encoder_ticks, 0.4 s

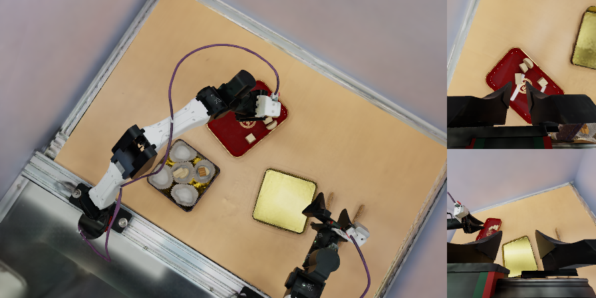R joints 2 58 35 12 -1 20, 361 -277 235, 98 6 -20, -2 -94 -34, 81. L joints -22 131 111 -30 26 34, 510 39 94, 36 -62 -70, -89 -45 -6, 35. Camera 183 -42 1485, 12 8 -99, 52 -85 0
2068,2709,2447,2182,2032,2273,81,1797,3544,3308,1704,2341,2430,35

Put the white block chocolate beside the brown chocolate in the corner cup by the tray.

2068,2709,2447,2182,2032,2273,81,1804,3618,3334,1706,2356,2441,35
